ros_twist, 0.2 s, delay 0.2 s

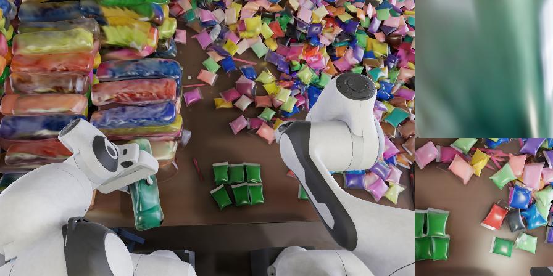R 326 -216 309, -1 -1 -100, 2 -100 1, 78. L 255 273 153, -35 -45 -83, 23 -89 38, 58. Camera 47 54 1066, 37 1 -93, -2 -100 -2

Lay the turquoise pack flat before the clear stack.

right_twist: {linear: {x: 0.000, y: 0.000, z: 0.000}, angular: {x: 0.00, y: 0.00, z: 0.00}}
right_gripper: {position: 0.078}
left_twist: {linear: {x: -0.008, y: -0.004, z: -0.001}, angular: {x: -0.05, y: -0.01, z: -1.26}}
left_gripper: {position: 0.018}
